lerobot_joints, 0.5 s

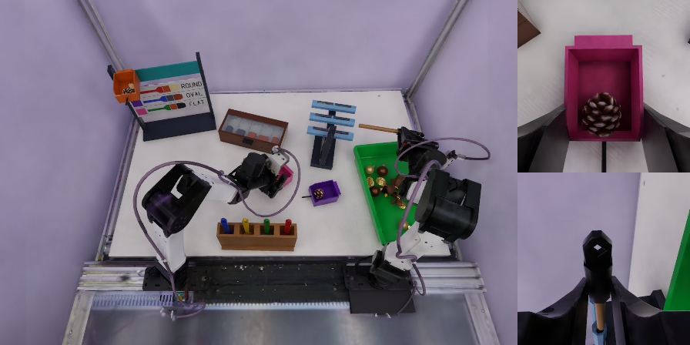R joints -26 98 32 60 -12 88, 430 -432 163, 97 -23 -12, -12 2 -99, 22. L joints -41 108 48 25 9 7, 333 -5 31, 51 -63 -58, -78 -63 0, 66. Camera -157 29 973, 48 2 -88, 0 -100 -3
{"right_j1.pos": -26.1, "right_j2.pos": 97.9, "right_j3.pos": 31.8, "right_j4.pos": 59.7, "right_j5.pos": -12.4, "right_j6.pos": 87.8, "right_grip.pos": 25, "left_j1.pos": -40.6, "left_j2.pos": 108.3, "left_j3.pos": 48.0, "left_j4.pos": 24.7, "left_j5.pos": 8.7, "left_j6.pos": 6.8, "left_grip.pos": 75}

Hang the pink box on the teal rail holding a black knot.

{"right_j1.pos": -26.1, "right_j2.pos": 97.9, "right_j3.pos": 31.8, "right_j4.pos": 59.7, "right_j5.pos": -12.4, "right_j6.pos": 87.8, "right_grip.pos": 0, "left_j1.pos": -40.4, "left_j2.pos": 104.7, "left_j3.pos": 49.6, "left_j4.pos": 19.6, "left_j5.pos": 9.0, "left_j6.pos": 7.1, "left_grip.pos": 29}
